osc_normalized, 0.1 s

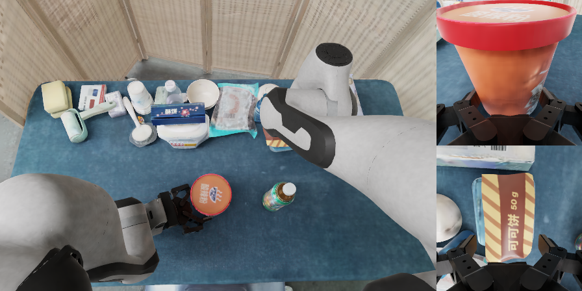R 588 -227 128, 0 0 -100, -99 -13 0, 85. L 368 24 28, 31 -84 -44, -93 -36 2, 81. Camera 255 -1 841, 35 -2 -94, 0 -100 2

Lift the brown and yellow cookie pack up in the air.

[0.000, 0.000, 0.000, 0.000, 0.000, 0.000, -1.00, 0.000, 0.000, 0.000, 0.000, 0.000, 0.000, -0.42]
